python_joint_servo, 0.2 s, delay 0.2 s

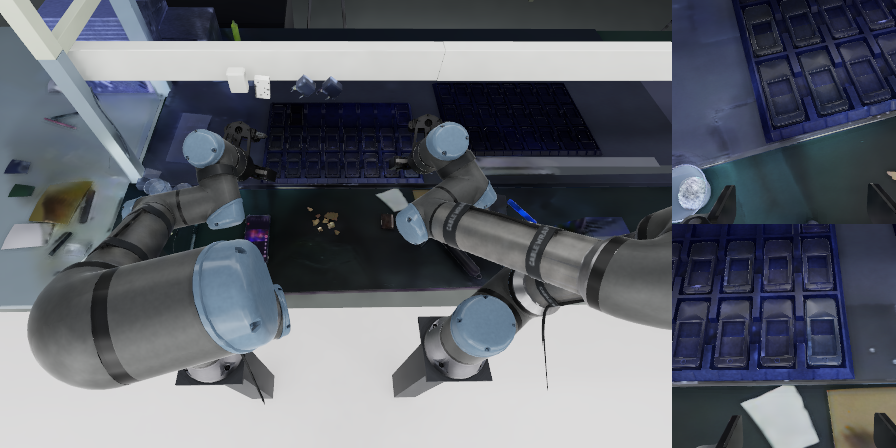R joints -53 -76 -140 -29 73 33, 463 -227 146, 51 0 -86, 0 -100 0, 88. L joints -75 -74 -142 -26 76 27, 444 219 141, 49 -13 -86, -26 -97 0, 88. Camera -199 10 920, 52 -2 -85, -2 -100 1
right.servo_j([-0.928, -1.329, -2.435, -0.505, 1.267, 0.570])
right.gripper.move(0.088)
left.servo_j([-1.305, -1.299, -2.486, -0.459, 1.320, 0.463])
left.gripper.move(0.088)

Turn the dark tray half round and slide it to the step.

right.servo_j([-0.931, -1.306, -2.439, -0.535, 1.274, 0.570])
